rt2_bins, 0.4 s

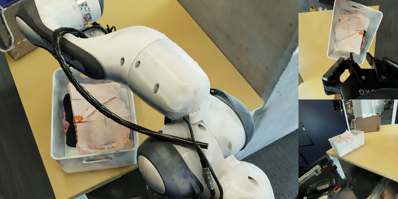R 641 297 400, 2 1 -100, -23 97 1, 46. Camera -7 199 1124, 54 -10 -83, -18 -98 0

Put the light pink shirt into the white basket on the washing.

1 128 128 128 128 128 128 125
